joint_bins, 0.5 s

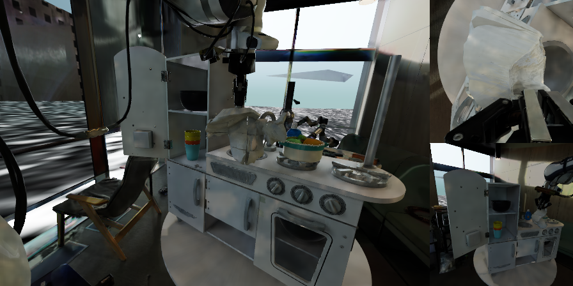R joints 1 -15 -13 -111 5 110 55, 533 -96 626, 24 10 -96, 90 33 27, 11. Camera 20 -301 660, 85 47 -24, 49 -87 3

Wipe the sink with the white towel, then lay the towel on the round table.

128 127 128 127 129 129 128 0
